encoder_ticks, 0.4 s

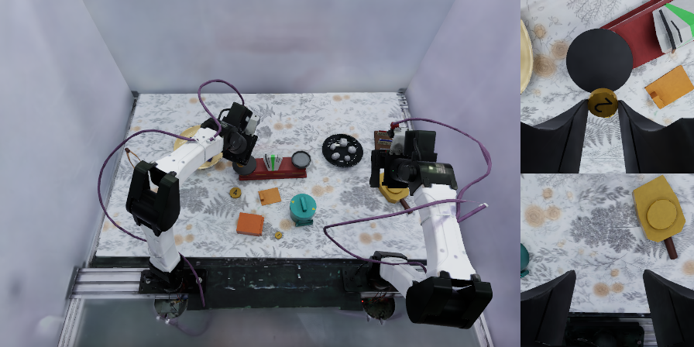R joints -6 60 59 -54 -4 -4, 244 -322 193, 58 0 -82, -1 -100 0, 71. L joints -30 106 86 -45 -2 -4, 365 101 119, 39 -19 -90, -42 -91 1, 31. Camera -174 26 968, 50 1 -87, -1 -100 -2
1978,2731,2719,1432,2003,2003,71,1710,3254,3030,1539,2030,1998,31

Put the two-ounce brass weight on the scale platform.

1978,2731,2719,1432,2003,2003,70,1718,3324,3087,1506,2011,1963,0
